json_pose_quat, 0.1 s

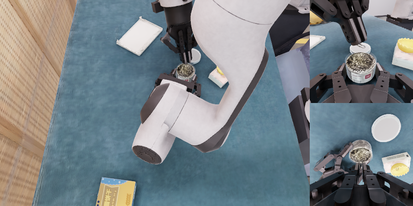R 425 122 83, -24 44 -86, -88 -47 0, 6. L 423 146 17, -27 -89 -37, -96 29 0, 53. Camera 484 579 665, 3 -46 -89, -100 -7 0
{"right": {"position": [0.425, 0.122, 0.083], "rotation": [0.133, -0.828, 0.497, 0.224], "gripper": 0.006}, "left": {"position": [0.423, 0.146, 0.017], "rotation": [0.451, 0.494, -0.664, 0.333], "gripper": 0.053}}

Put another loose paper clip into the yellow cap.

{"right": {"position": [0.384, 0.122, 0.083], "rotation": [0.146, -0.798, 0.543, 0.217], "gripper": 0.000}, "left": {"rotation": [0.451, 0.494, -0.665, 0.333], "gripper": 0.013}}
